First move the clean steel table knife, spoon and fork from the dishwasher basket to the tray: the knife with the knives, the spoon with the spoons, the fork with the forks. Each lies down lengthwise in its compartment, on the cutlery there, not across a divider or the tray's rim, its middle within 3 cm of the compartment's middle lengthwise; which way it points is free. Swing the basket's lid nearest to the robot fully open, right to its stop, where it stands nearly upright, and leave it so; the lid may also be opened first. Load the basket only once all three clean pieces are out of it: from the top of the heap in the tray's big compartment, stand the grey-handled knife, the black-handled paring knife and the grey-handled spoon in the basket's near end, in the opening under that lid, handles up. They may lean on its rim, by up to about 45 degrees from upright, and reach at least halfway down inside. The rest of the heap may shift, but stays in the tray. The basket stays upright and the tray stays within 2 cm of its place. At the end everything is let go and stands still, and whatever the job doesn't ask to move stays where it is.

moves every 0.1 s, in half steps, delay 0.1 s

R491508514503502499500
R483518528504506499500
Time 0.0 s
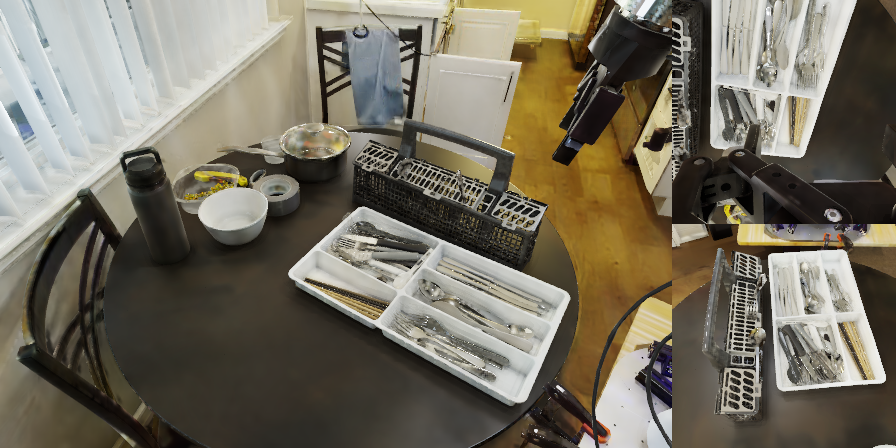C540 R572580382478597509458499409088e668525290

R461540567511512498500
R444562601517520495500
R432582628522526493489
R426592645523530489489
R425598654524530487483
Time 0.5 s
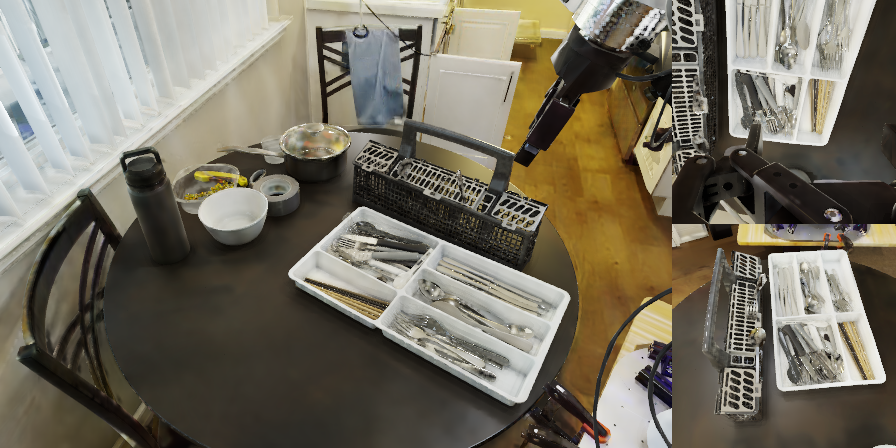C540 R564587394477596519451505413081e661519295

R424598657524530487493
R422594661523530489485
R420592662523530489492
R421592665522530491492
R420594667522530493500
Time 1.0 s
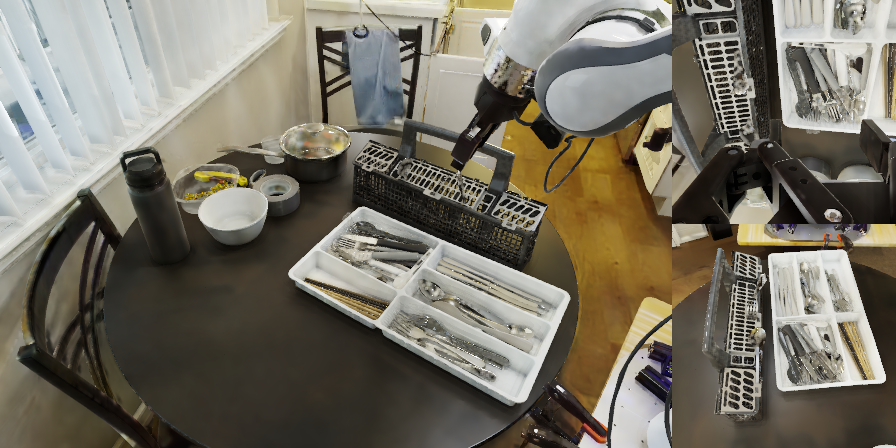C540 R552605419488592536437521426060e635507313

R422596667520526497500
R424598668518522498500
R433600665513516500500
R443598662508510501500
R459580636506506502500
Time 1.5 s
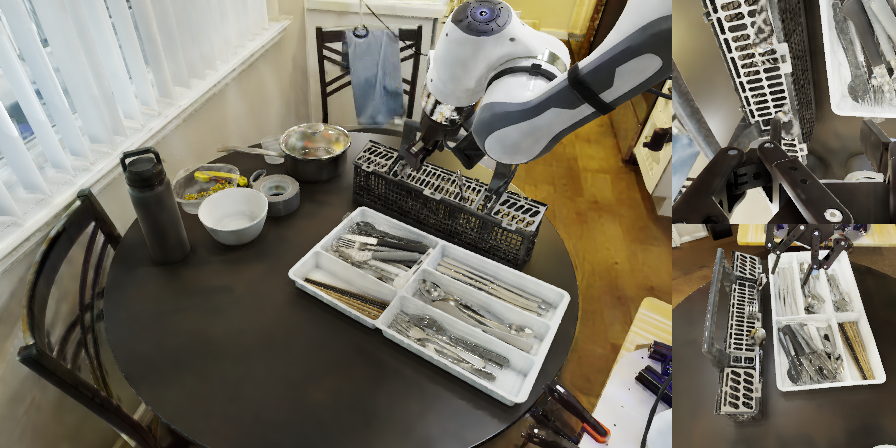C540 R542622445498588547428532438060e613509339

R472562613503504503500
R479534575
R485512548
R488496528506500502500
R491490518506498502500
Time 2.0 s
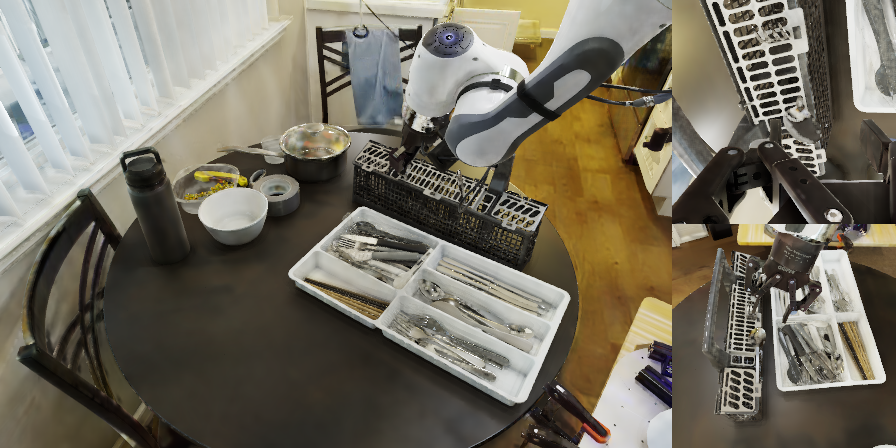C540 R539633460499588547427531440060e605516355

R493492514
R495494513
R496496511
R499498508
R500502506
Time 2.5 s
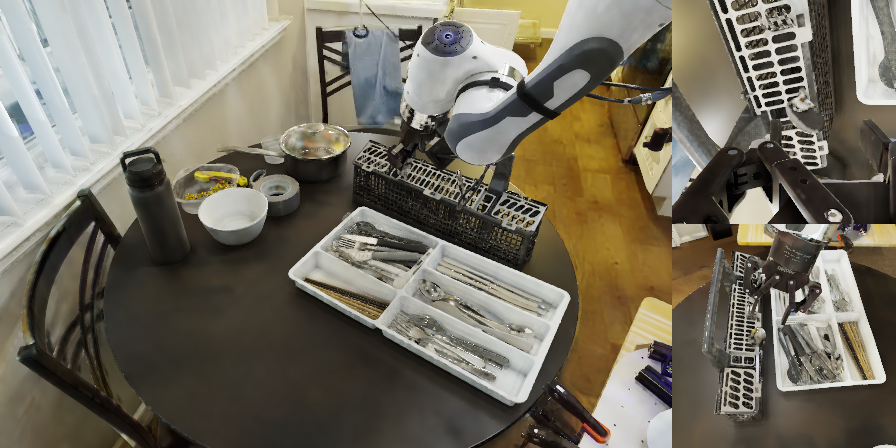C540 R538632461498587549427532440060e605517356

R499502504
R499502502
hold
hold
hold
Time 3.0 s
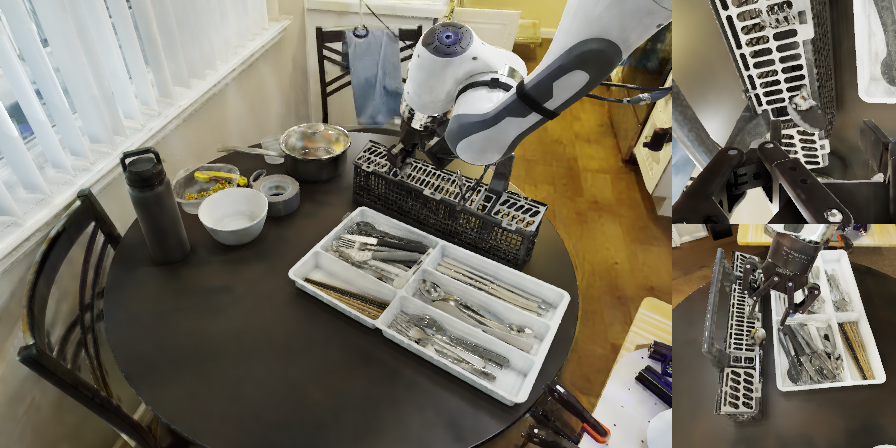C540 R538632462498587549427532440060e604517356

hold
R501506503
R500512506
R500528517
R500542528
R500554536
R496560541
R493554536
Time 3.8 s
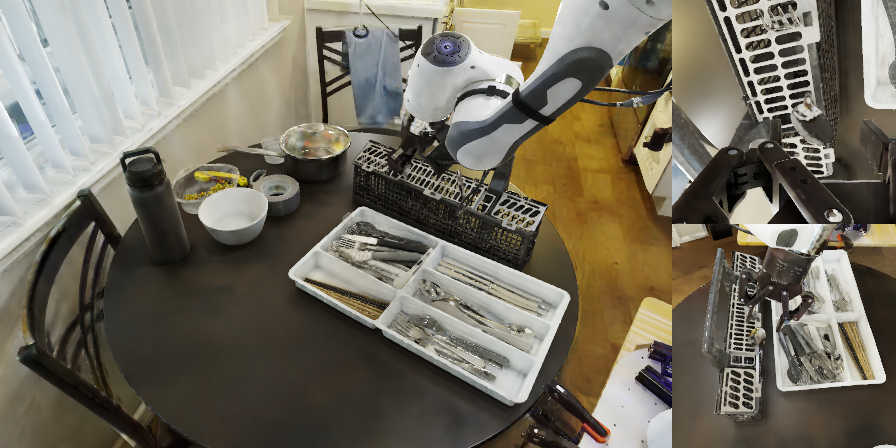C540 R539638465498587549427532440060e603519360

R493544531
R492528523
R492516516
R492506510
R494500504
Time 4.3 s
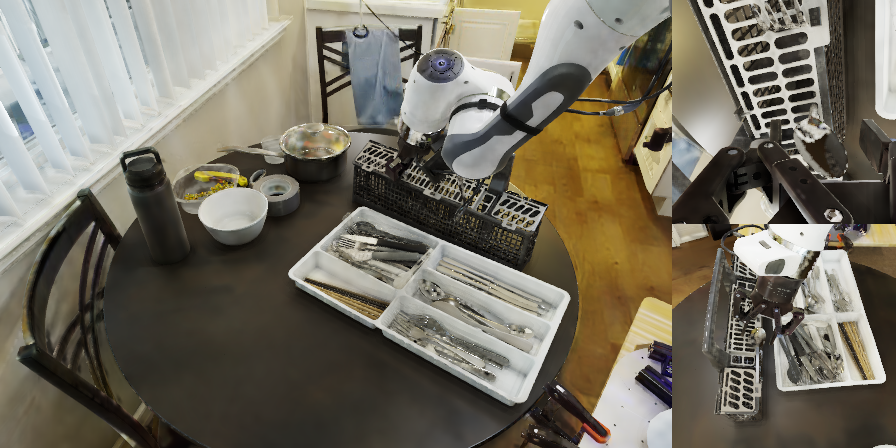C540 R538645470498587548427532440060e600524366

R497498503
R497498501
R497498501500500500460
R498498499500500500460
R498498499500500500460
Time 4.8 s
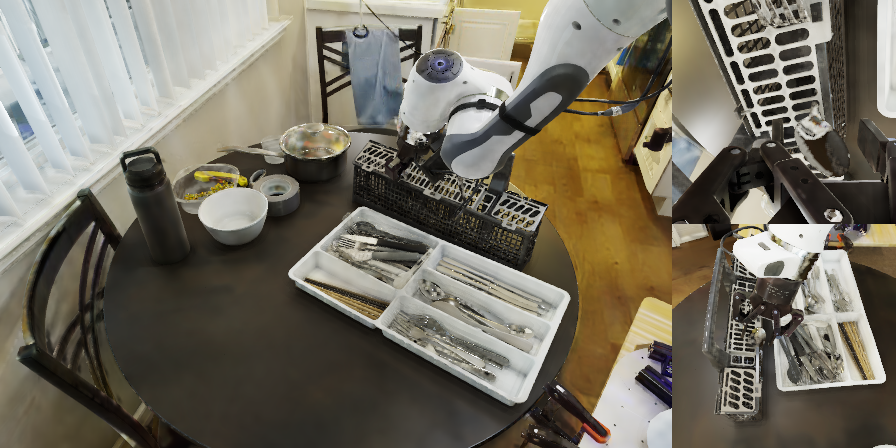C540 R538645470498587549427532440053e600525366

R498500499500500500460
R498500499500500500462
R497500497500500500462
R499500497500500500462
hold
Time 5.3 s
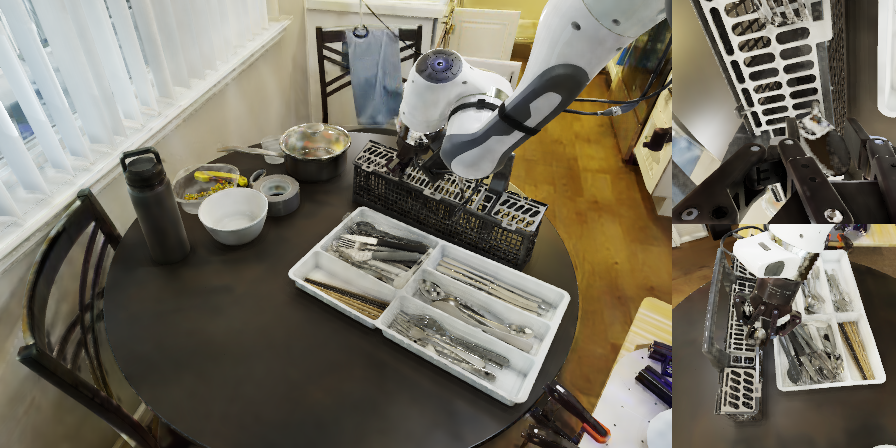C540 R538645470498587549427532440038e599525366

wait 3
R498494499
R498490499
R497476503
R496462505
R495446502
R494430498
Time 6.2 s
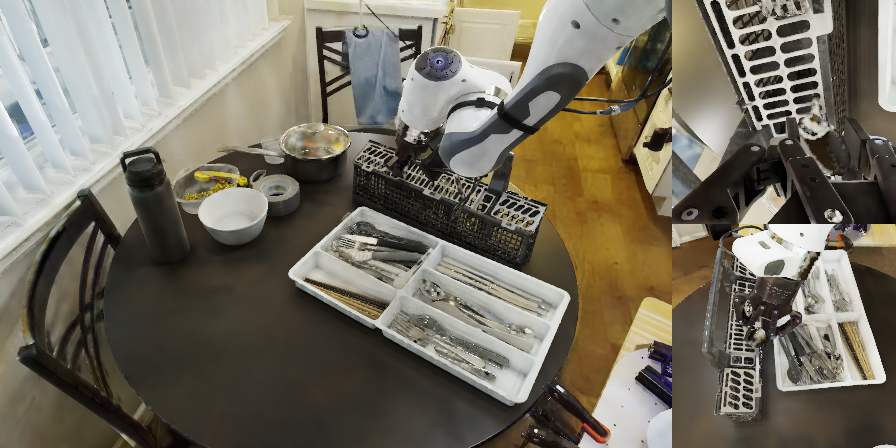C540 R537643471497587549426532440038e600524366

R492418493
R494410487
R497408480498498495490
R501408475496498494490
R502410471496498494490
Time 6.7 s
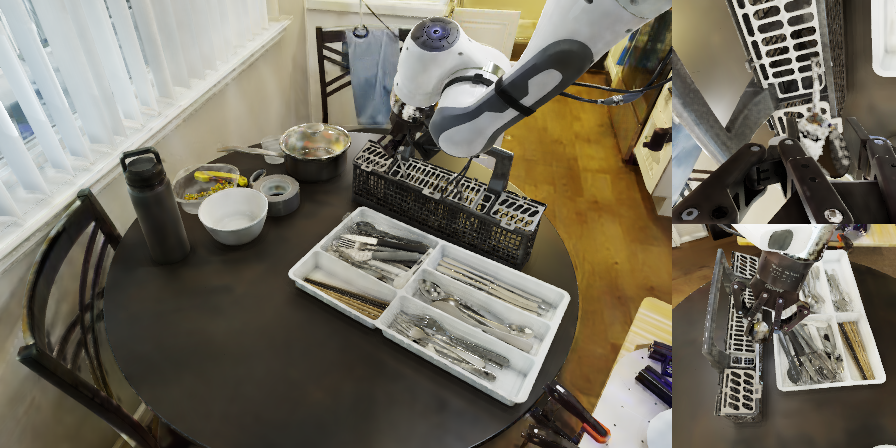C540 R533630471496586551425531441038e601520361

R503412467496498494490
R503414467496498494490
R503414469494498494490
R506428472494498494490
R508442477494498494490
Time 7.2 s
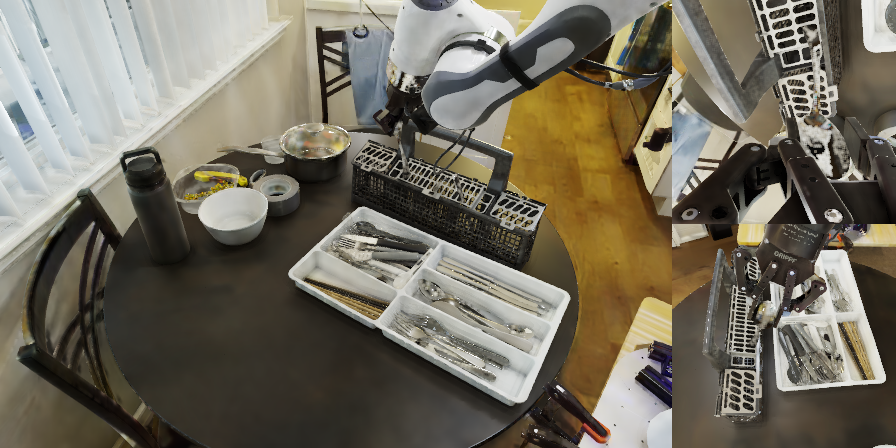C540 R530614468496586551425531442038e605516354

R512466483494498494490
R514484486494498494490
R516494487494498494490
R513496488494496494490
R513496488494496494490
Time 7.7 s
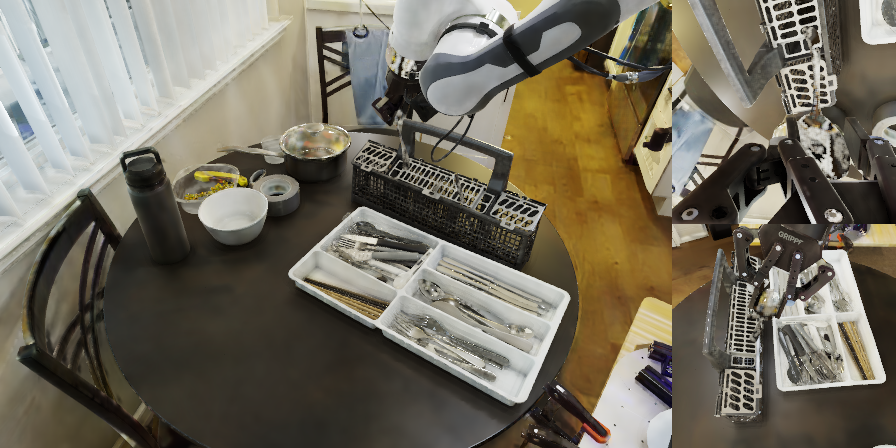C540 R530610467496586551425531442038e606514352

R513496488494498494490
R512494490496498494490
R511492493
R508494496
R504498499
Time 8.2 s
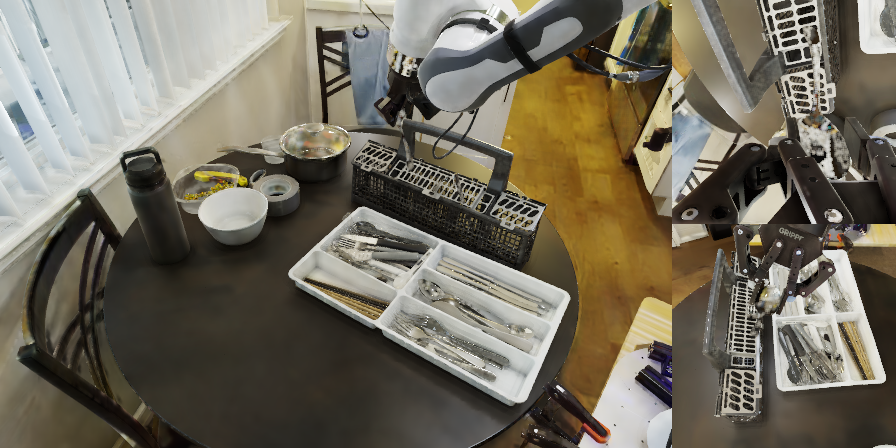C540 R531609466498587549427532440038e606514351

hold
R501504498
R499504497
R499504497
hold
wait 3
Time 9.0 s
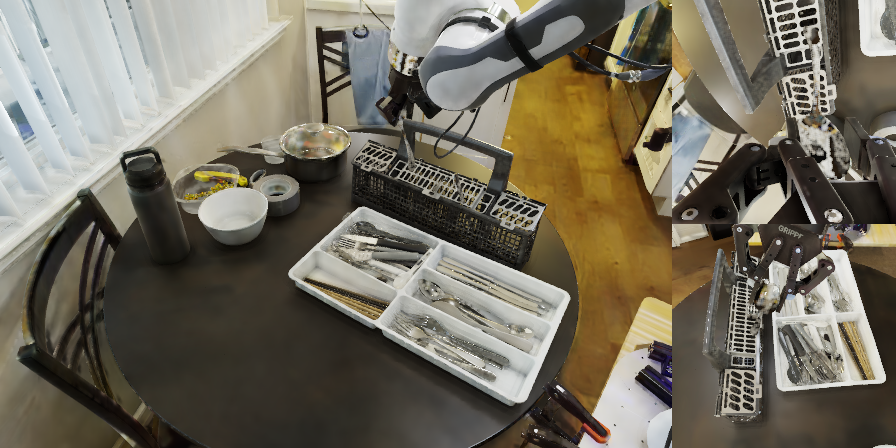C540 R532609465498587549427532440038e606514351

hold
R495502485491500495490
R490504469483500489490
R492518429463500474490
R490526398448500462490
R497546380434498453490
R503564375427498448490
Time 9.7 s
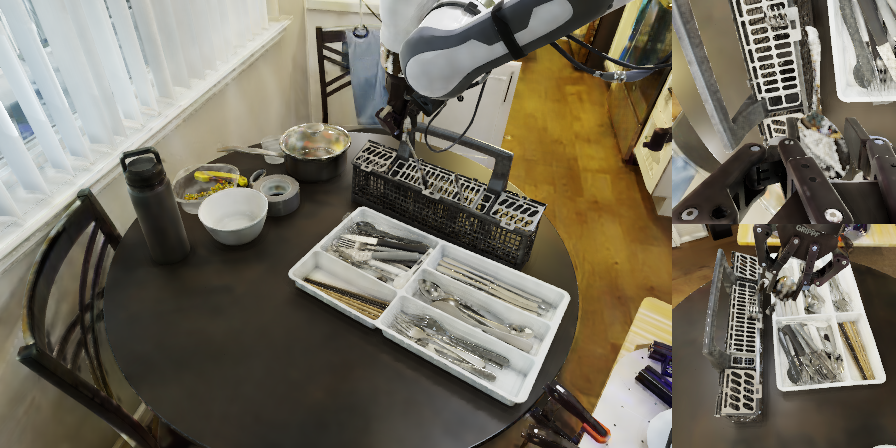C540 R534613452512594531430530435038e604515351

R513584383424498445490
R520598392422498444490
R526610401421500443490
R528614406421500443490
R528620412421502443490
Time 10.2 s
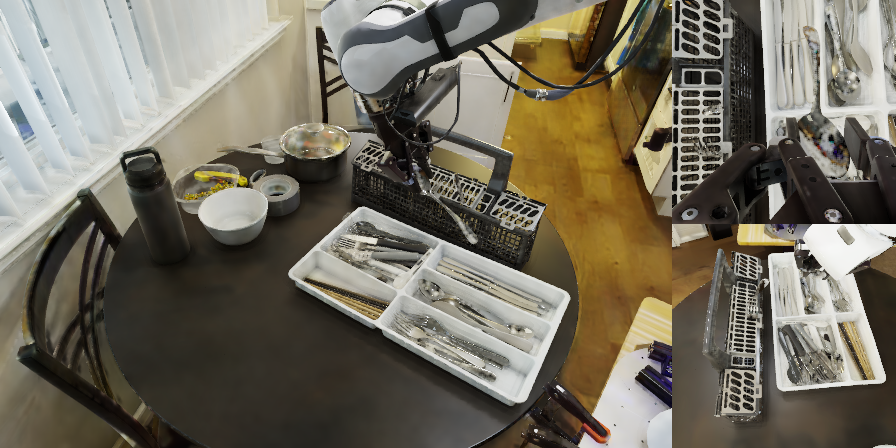C540 R541626425546587484440518422038e593525361

R528622417423502442490
R527632427435502451490
R526642435447502457490
R523646453468502471490
R522642468483502481490
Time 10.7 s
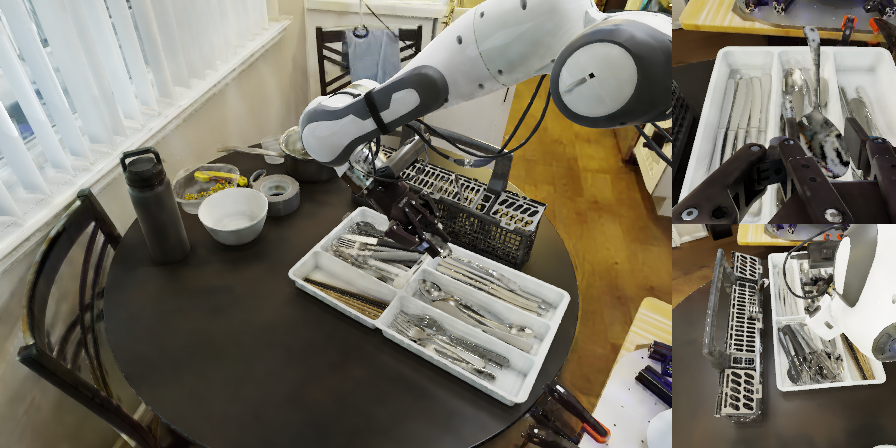C540 R549650406569554451443499418038e578551376

R513620488495502490490
R503602503
R495578515507500498490
R491562518507500498490
R491546518507500498490
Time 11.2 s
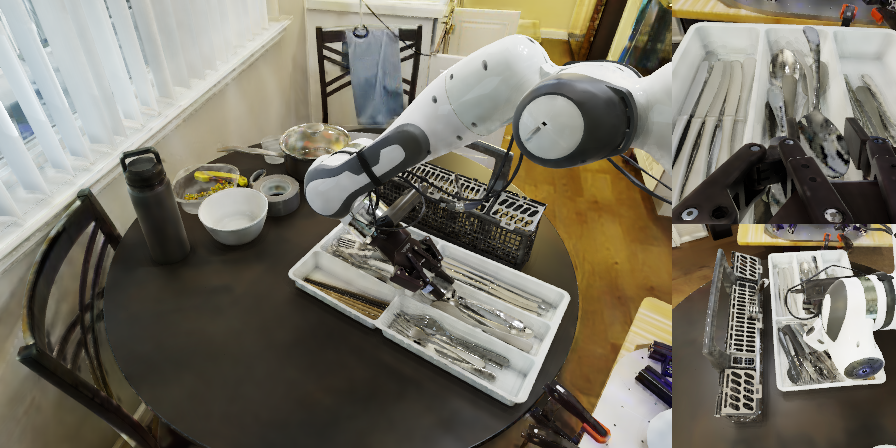C540 R552670400571546447442496419038e574565380

R493538519507500498490
R493528519507500498490
R496522518509500499490
R496520518509498499514
R496518516507498498510
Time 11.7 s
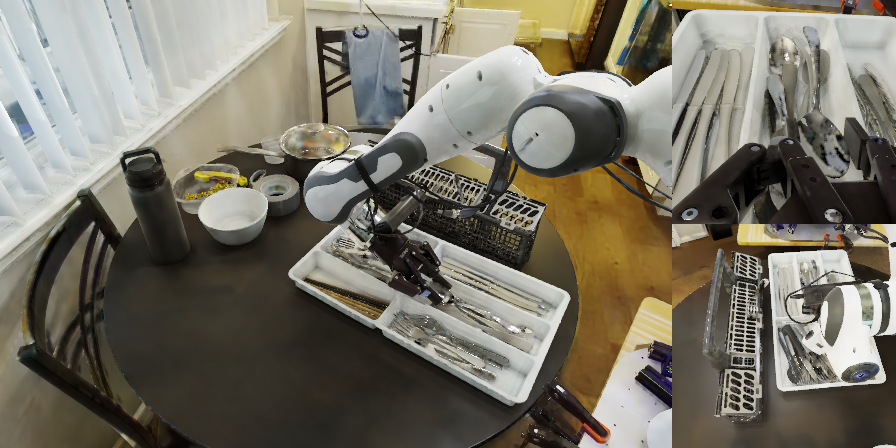C540 R551672401571546447442495419038e573568380

R497516514507498498510
R498516512507500498500
R497514508
R499510504
R499504502
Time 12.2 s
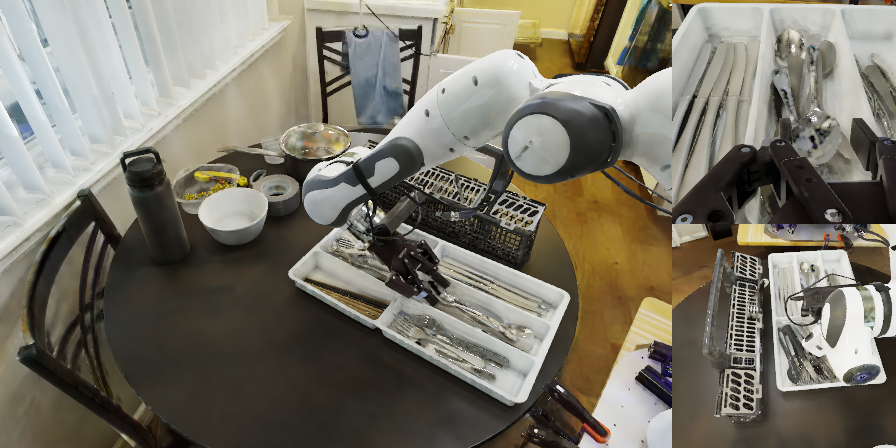C540 R551674402572547449443498418048e572569380

hold
hold
hold
hold
hold
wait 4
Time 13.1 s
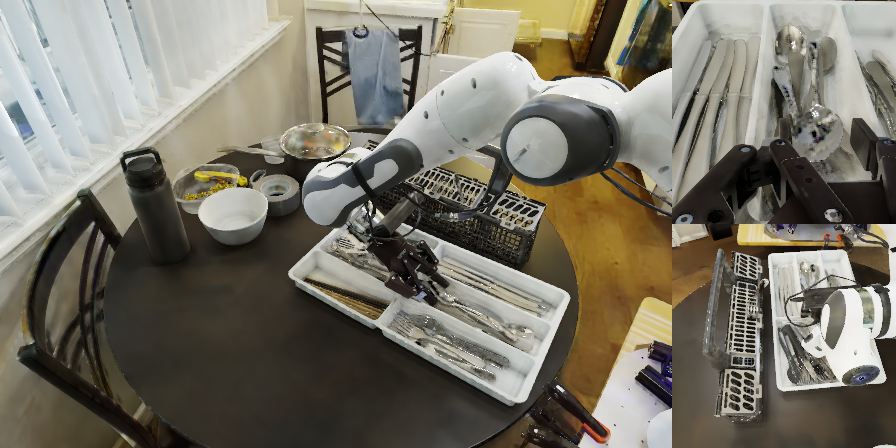C540 R551675403572547449442499418048e572569379

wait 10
R501490498
R501482498
R501454496503498503500
R502430494510498508500
R502396494529494519500
R503372492549492530500
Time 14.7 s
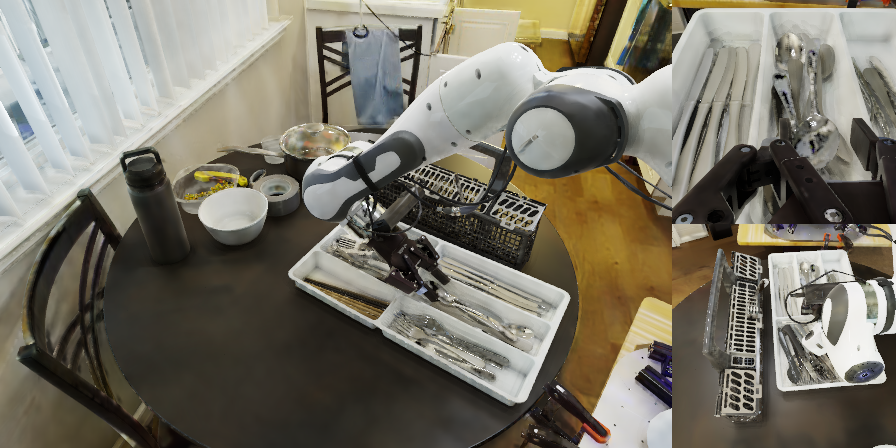C540 R550670403571550450442500418048e574563377

R510350495566490541500
R520334497577486547500
R540334506581484547500
R561346507582482545500
R574374525582482543500
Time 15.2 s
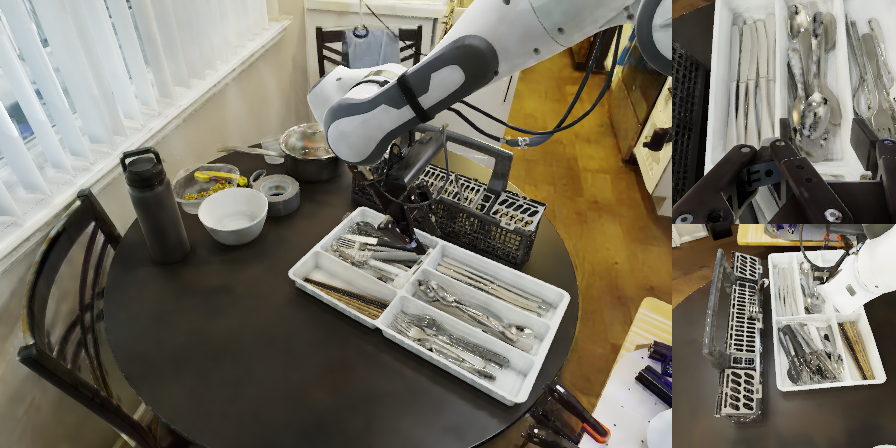C540 R543639410549586485441520422048e592525357

R570396547584482545500
R560416586582484545500
R553428611578484543500
R552462625560486535500
R549490629542488524500
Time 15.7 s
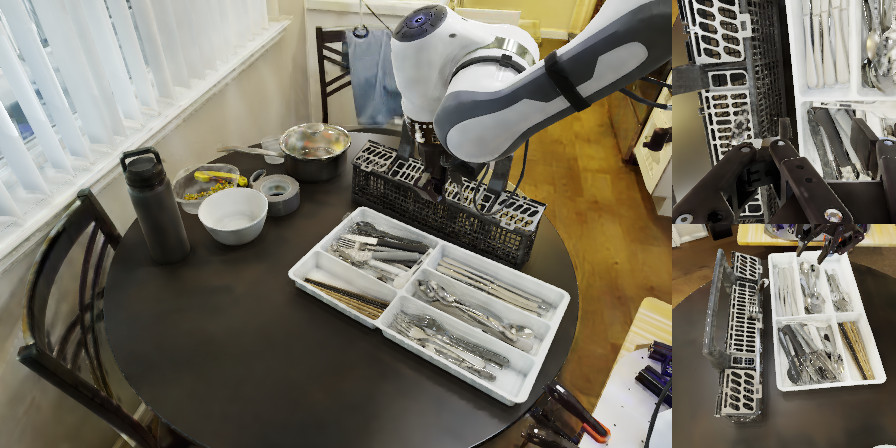C540 R553623425524591533437541434048e613508335

R538512605523490513500
R524522585513490505500
R505518555506490500500
R491512535504490499500
R484504526504490499500
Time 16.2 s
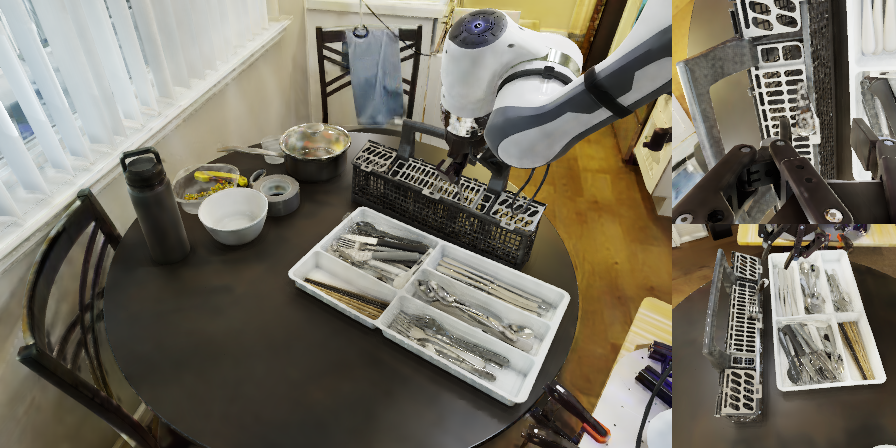C540 R560625437518590541435542437048e616507334

R485498524505490498500
R487498523505492498500
R487498523505492498500
R488500521503494497500
R492500516
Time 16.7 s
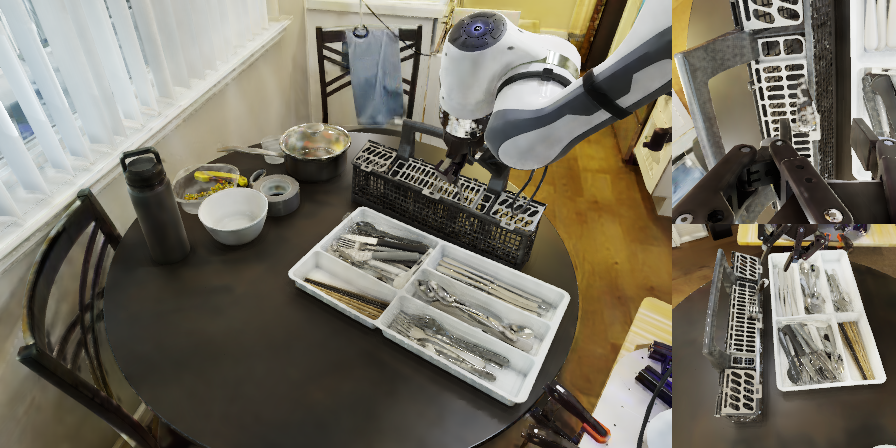C540 R560625439517589543436543436048e615508335

R494502511
R496502505
hold
hold
R499498496
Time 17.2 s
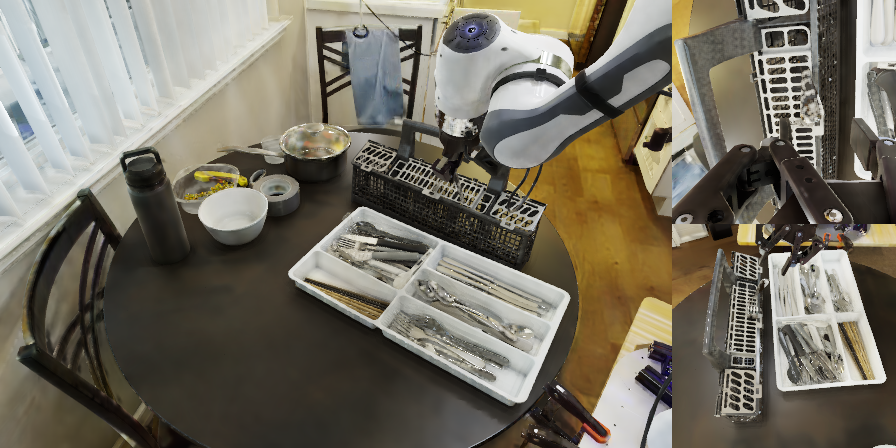C540 R559626441517589543438544435048e614508337

R501496496
R501496496
R503496497
R503496497
R503496497
R503496497
R504504499
R506510502
R509528512
R512546519
R512562526
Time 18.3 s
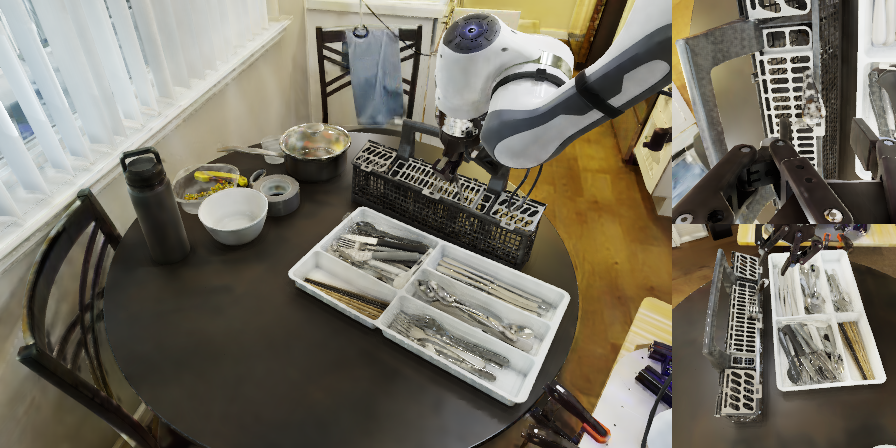C540 R560627442518588543438544435048e614509339

R511572529
R507568528
R504558529
R499540525
R496528522
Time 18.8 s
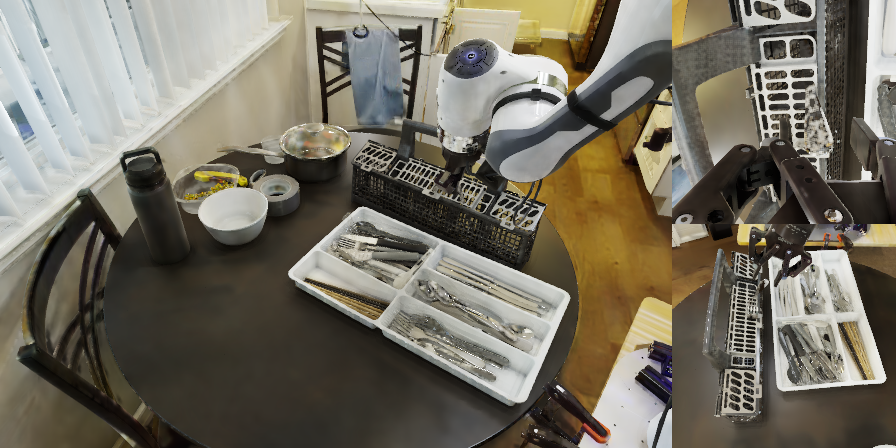C540 R562637445518588543438544435048e611511344

R496518516
R495512513
R496510511
R497510509
R497510509501500504460
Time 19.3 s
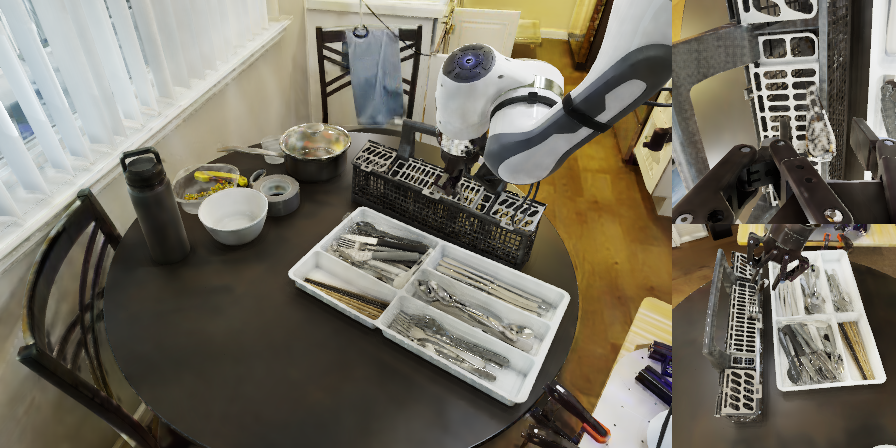C540 R562638446518588543438544435048e610511346

R497510509501500504460
R497510508501500503460
R498508506499500502465
R497504501500500500475
R496502499500500500479
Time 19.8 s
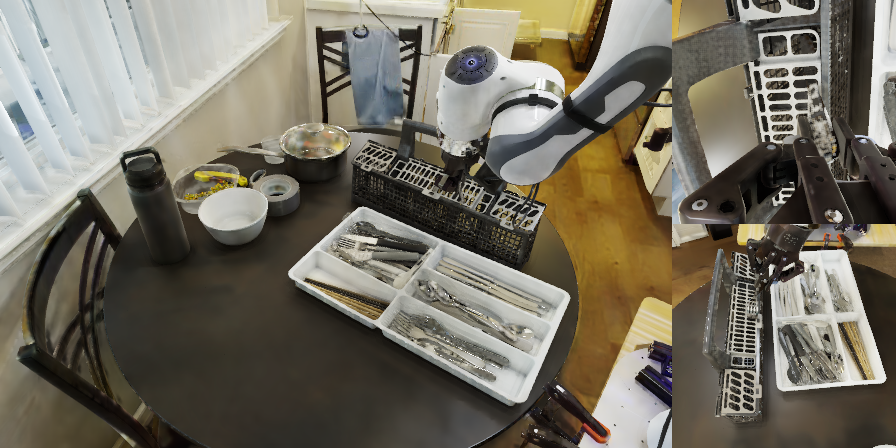C540 R562639447517588543438544435021e610512347

R496502499500500500479
R498502499500500500479
hold
hold
hold
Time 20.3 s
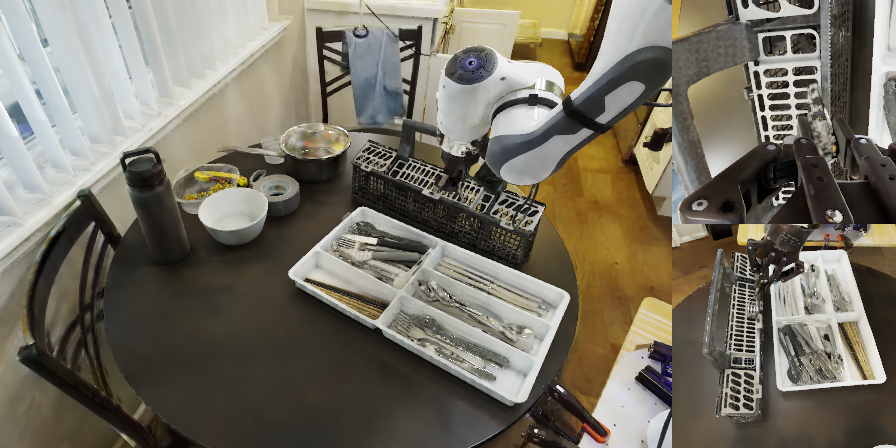C540 R562639447517588543438544435021e610512347

hold
R496496499
R497492497
R496476494
R495462492
R494446487
R495430483
R496414477
R493404472
R491396467
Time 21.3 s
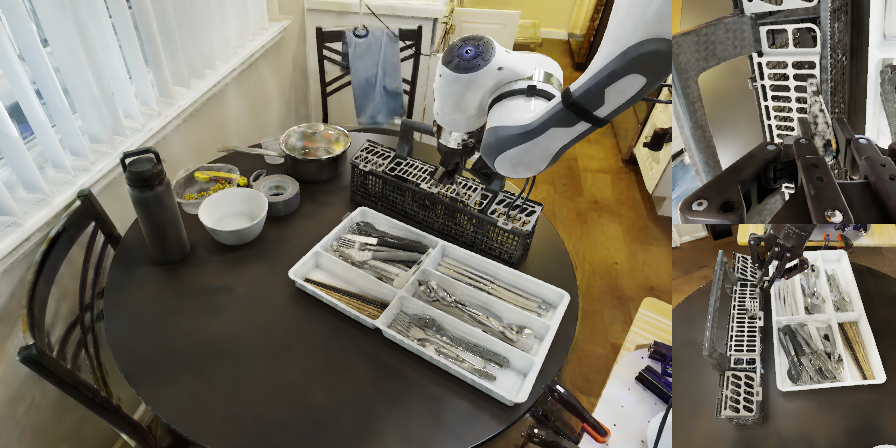C540 R559632447516588544436544436021e611510344

R486392463
R487394459
R490396456495498496490
R492398457493498495490
R495400456493498495490
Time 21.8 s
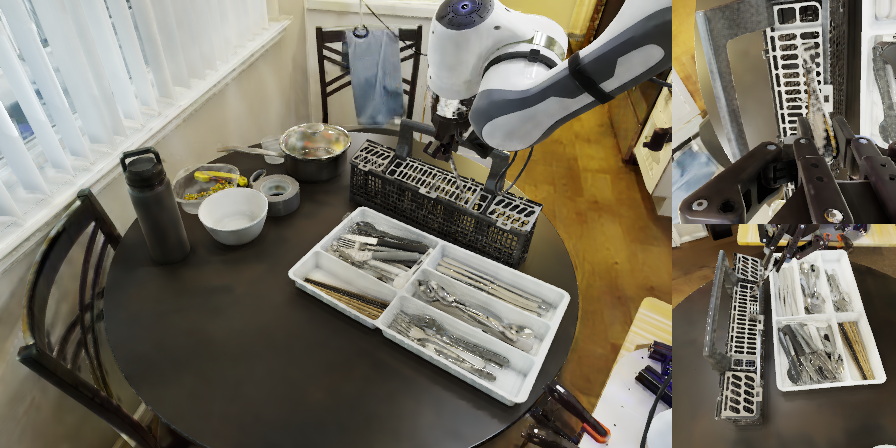C540 R554617444516588545436544437021e614508336

R500414460493498495490
R503428463493498495490
R511452470493498495490
R514470473493498495490
R514482473492498497490
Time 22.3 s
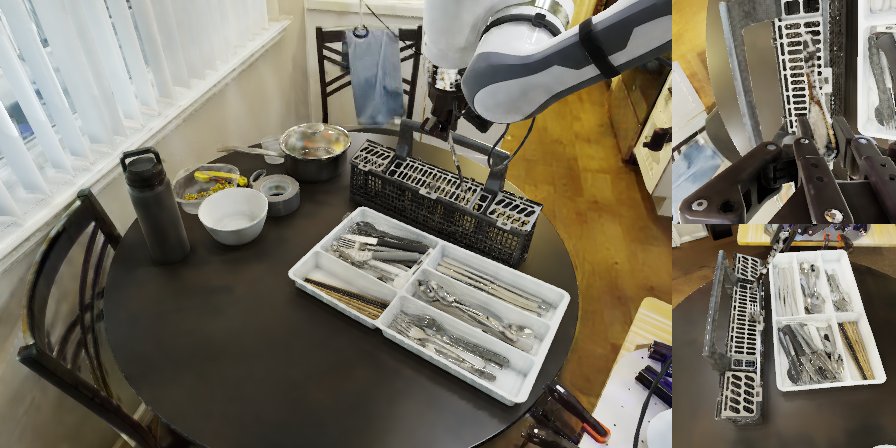C540 R551605442516587546436545437021e617507331

R513486475492498497490
R511486474492496497490
R511486474492496497490
R511486476494498498490
R511490483
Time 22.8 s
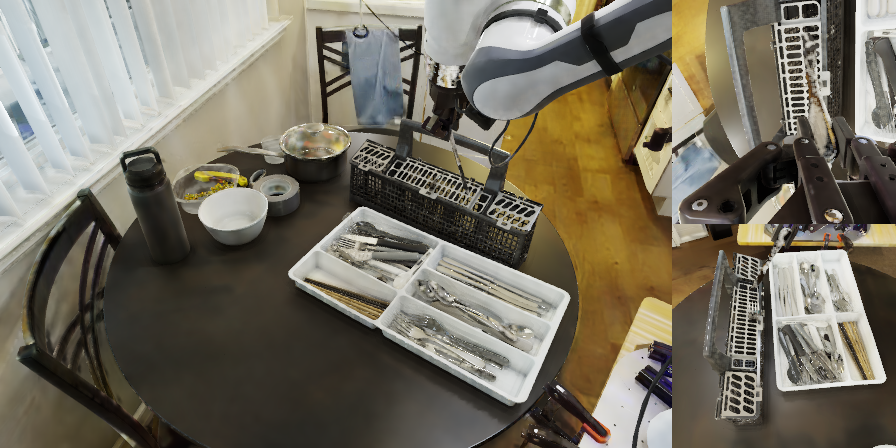C540 R552604440517588544437544436021e618507330

R508496490
R508502495
R504506499
R502506501
R499504502
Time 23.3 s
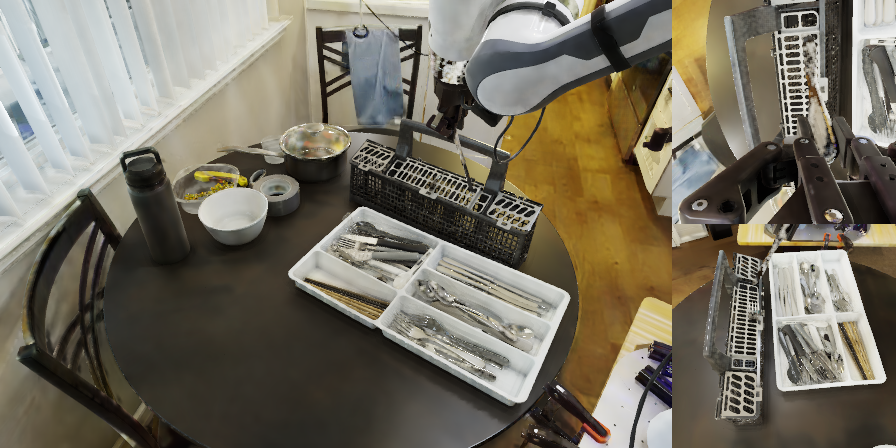C540 R553603438517589543437544435021e619506328

R497502503
R497500503
R497500503
R497500503
R497500503
R497500503
R497500503
R497500503
R497500503
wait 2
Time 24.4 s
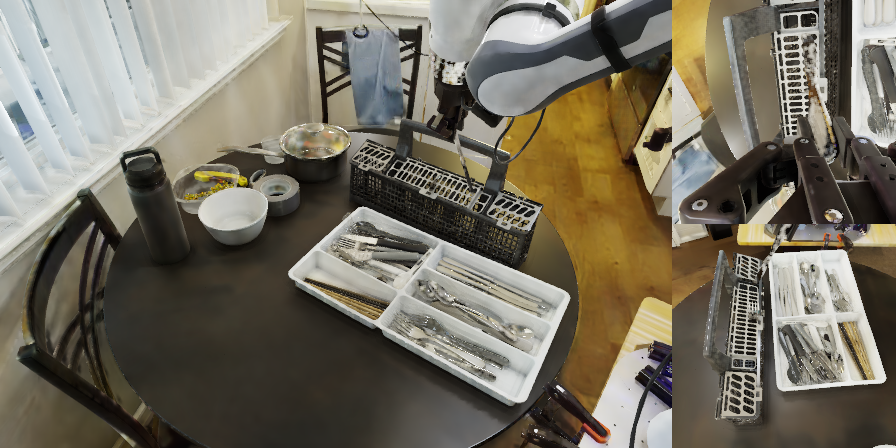C540 R553603438517589543437544435021e619506328

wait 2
R493506489492500493490
R489510477484500486490
R489536455462500469490
R486560440446500455490
R493592442431498445490
R498616452423498438490
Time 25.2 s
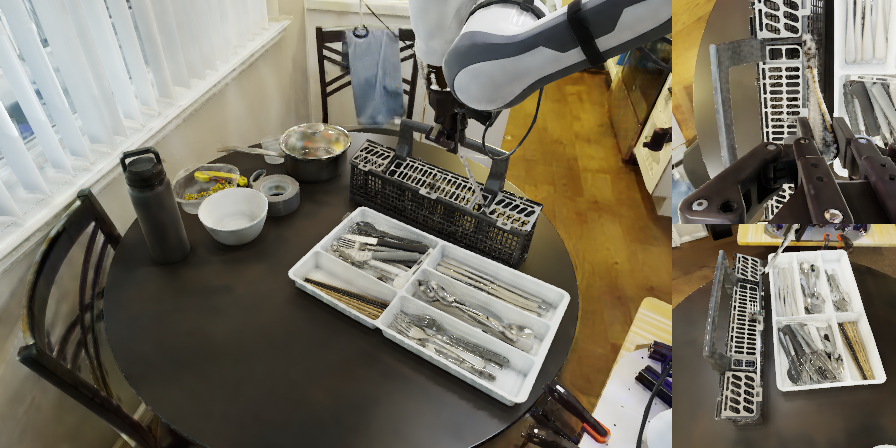C540 R554610429532591525445540427021e612510336

R510634467419500436490
R514640480417500436490
R516642487415502435490
R516640491415502435490
R514642497422502440490
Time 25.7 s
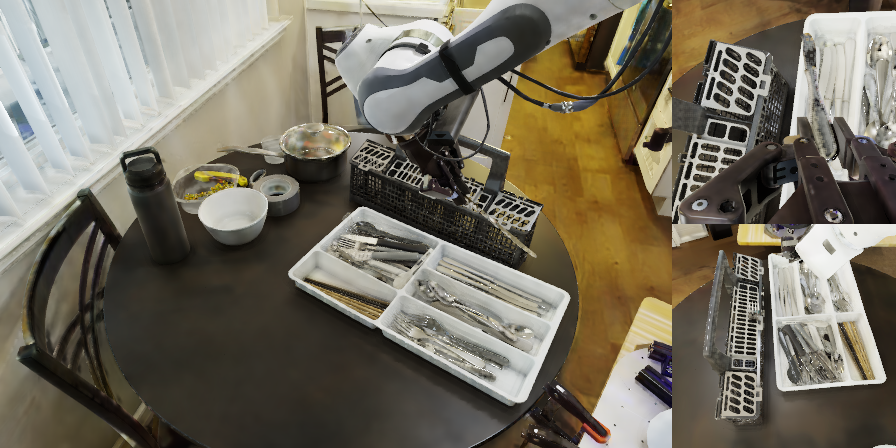C540 R560634422567573483458518411021e591528360

R512644502429502444490
R509646505449504458490
R505642508466504471490
R498618510481502482490
R495588509489502490490
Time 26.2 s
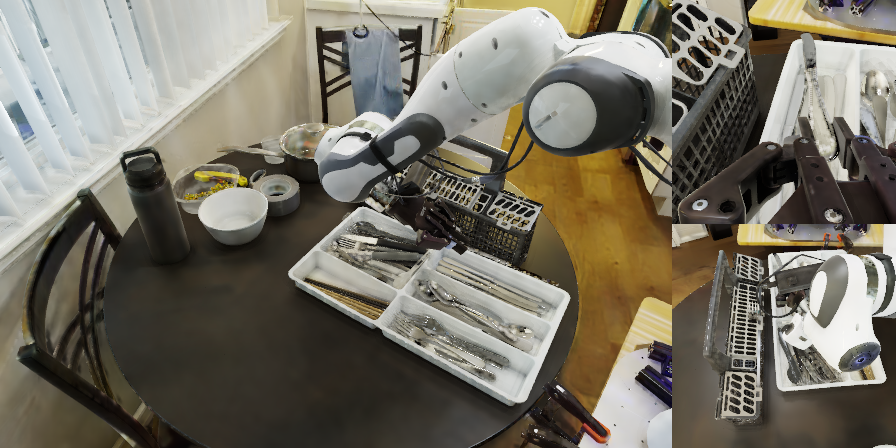C540 R564662421581548465460501408021e575558377

R490554509494502494490
R491532507496502494490
R492514505
R495504502497502497490
R497496501497502497490
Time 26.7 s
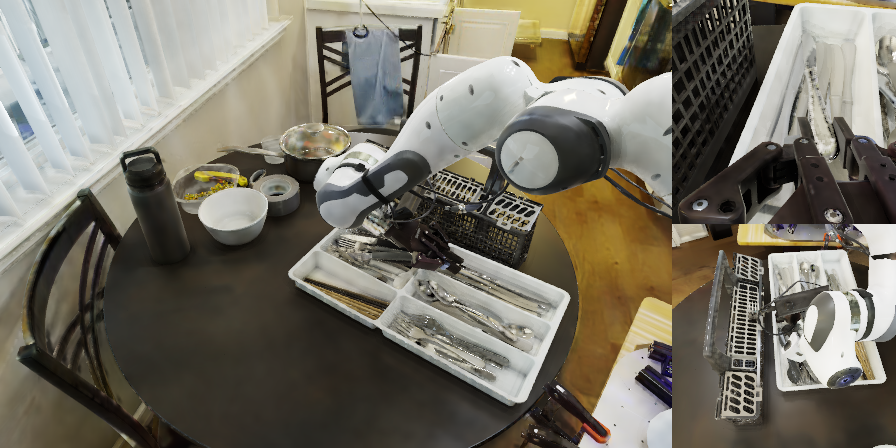C540 R564675422581545464460499408021e572572380

R498490499496502494490
R501490498496502494514
R501490498496502494510
R501490496496502494510
R501492498
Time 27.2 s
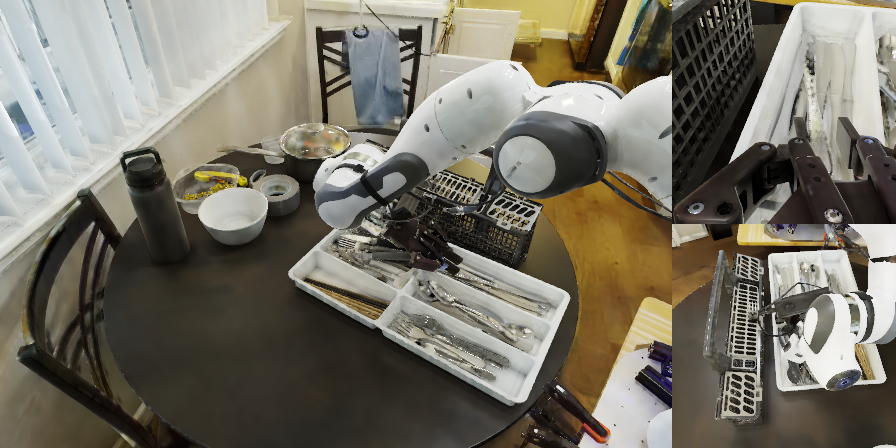C540 R564674423582544463460499409031e572573380

R499496497
hold
hold
hold
hold
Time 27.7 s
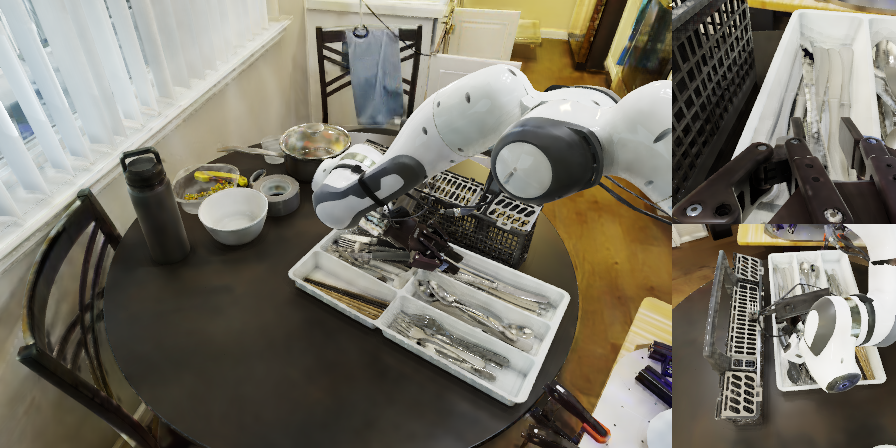C540 R563674422582543463459499409031e571574380

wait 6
R500490500
R500480500
R501454498506500506506
R501428498510502514506
R500398494526504533500
R502380490541504551500
R505364485554508567500
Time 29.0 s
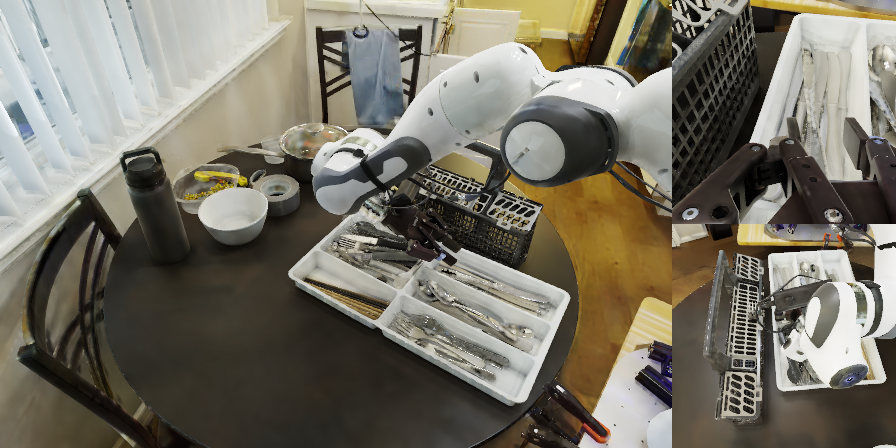C540 R561667425579551465459500409037e574564378

R515350471562510576500
R531356456562512576507
R549378437559512572507
R552416438557510572506
R553444447555510571500
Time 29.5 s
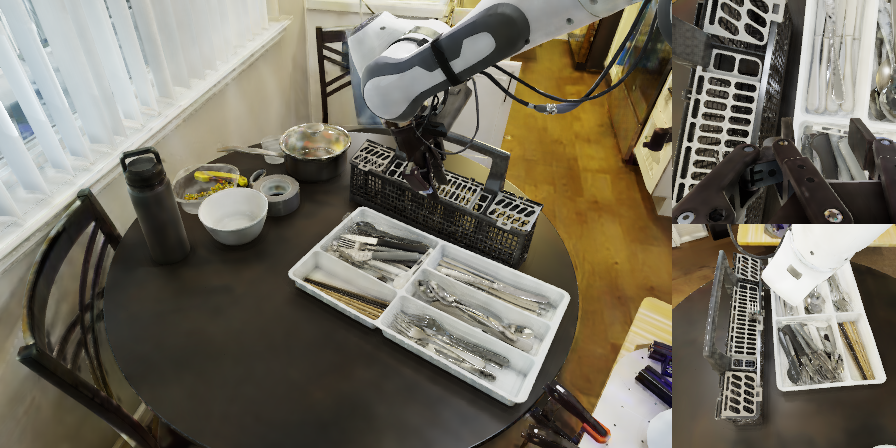C540 R551634438539592494451515414044e595524360

R545476476552510568500
R522482523555510571500
R508494567548508560500
R505510591539506546500
R505528580524502528500
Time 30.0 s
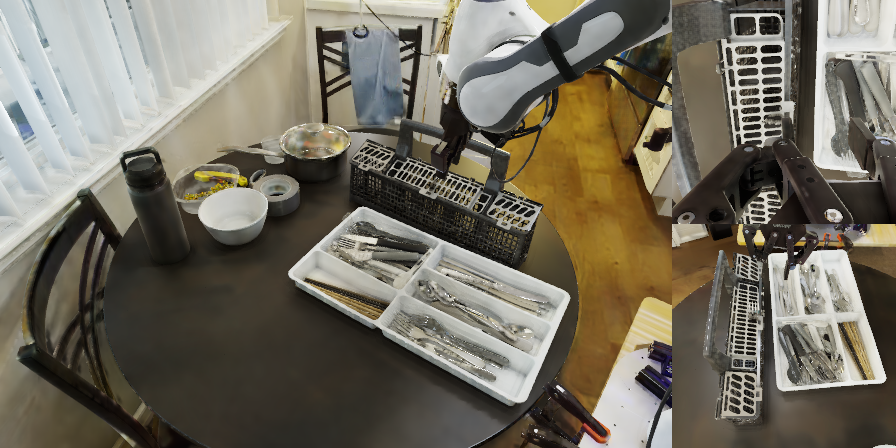C540 R555627445498597525438519423044e613510342

R501538566512498515500
R495534538506496506500
R487522523505496504500
R485510512503496503500
R487504506503496503500
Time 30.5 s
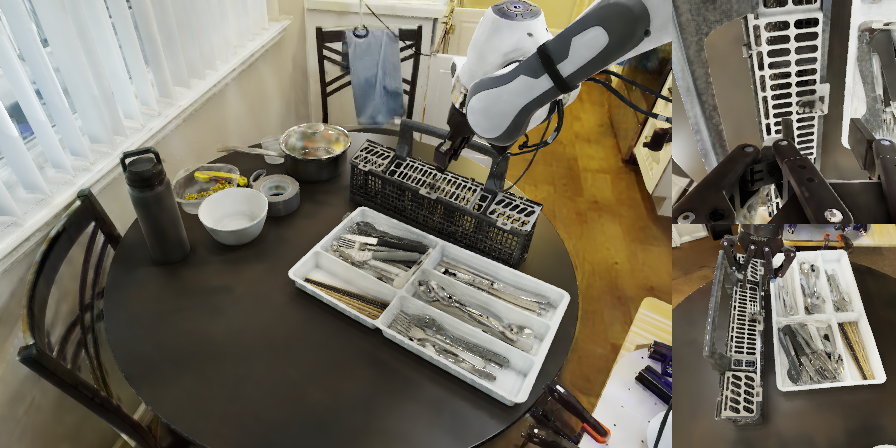C540 R556631454491594531435518426044e612511347

R490500503503496503500
R491502501504496501500
R492504499
R494504498
R497504497
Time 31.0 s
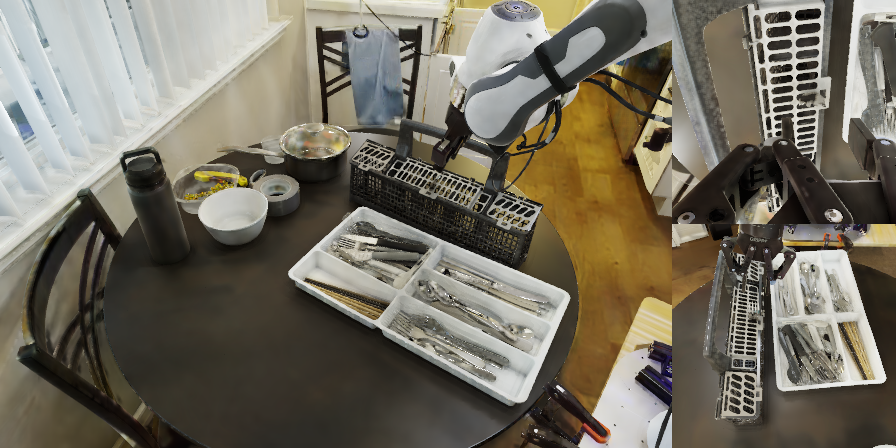C540 R555631455489594533436519426044e611512348

R501502498
R503502497
R505500498
R503500497
hold
